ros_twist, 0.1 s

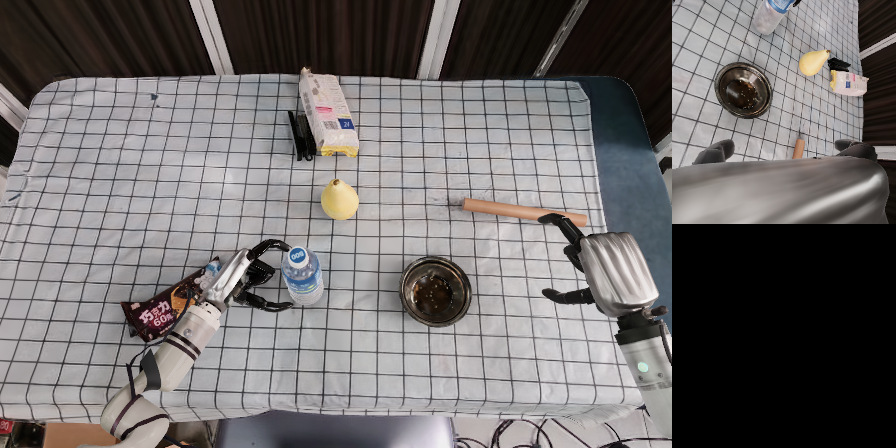R 424 -347 221, 39 59 -71, 83 11 55, 98, tips -19 67 139, -24 155 141, -27 81 82, -41 82 70, -57 80 61. L 438 47 97, 1 -96 -26, 100 2 -1, 89, tips -17 69 139, -8 146 148, 9 80 90, 27 80 84, 43 78 76. Camera 209 -42 856, 40 0 -92, -2 -100 -1

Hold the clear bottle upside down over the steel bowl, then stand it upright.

right_twist: {linear: {x: 0.000, y: 0.000, z: 0.000}, angular: {x: 0.00, y: 0.00, z: 0.00}}
right_gripper: {position: 0.103}
right_thumb: {thumb_x: 0.000, thumb_y: 0.000, thumb_z: 0.000}
right_index: {index_x: 0.000, index_y: 0.000, index_z: 0.000}
right_middle: {middle_x: 0.000, middle_y: 0.000, middle_z: 0.000}
right_ring: {ring_x: 0.000, ring_y: 0.000, ring_z: 0.000}
right_little: {little_x: 0.000, little_y: 0.000, little_z: 0.000}
left_twist: {linear: {x: -0.002, y: 0.122, z: 0.066}, angular: {x: 0.03, y: 0.03, z: 0.05}}
left_gripper: {position: 0.102}
left_thumb: {thumb_x: -0.001, thumb_y: -0.011, thumb_z: 0.005}
left_index: {index_x: -0.002, index_y: 0.012, index_z: -0.003}
left_middle: {middle_x: 0.000, middle_y: 0.000, middle_z: 0.000}
left_ring: {ring_x: 0.000, ring_y: 0.000, ring_z: 0.000}
left_little: {little_x: 0.000, little_y: 0.000, little_z: 0.000}
